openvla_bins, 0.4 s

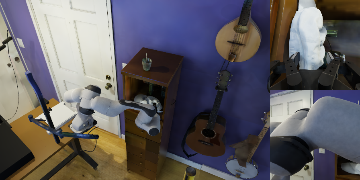R 158 143 1644, 10 -42 90, 1 -91 -42, 60. Camera 858, -1 -77 -64

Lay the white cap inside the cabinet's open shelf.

127 131 122 128 128 128 187
